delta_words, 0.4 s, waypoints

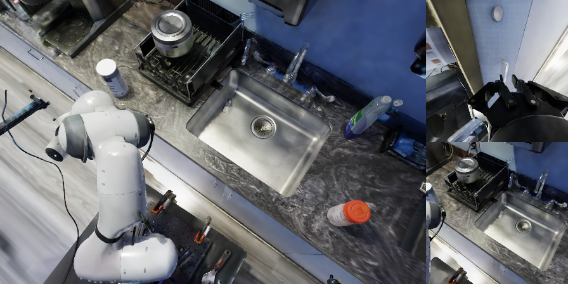R -540 1124 582, 12 56 82, -33 80 -50, 31. Camera 1240, 0 93 36, 100 0 0

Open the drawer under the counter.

R right 4 down 41 away 48 tipaway 0 open 1
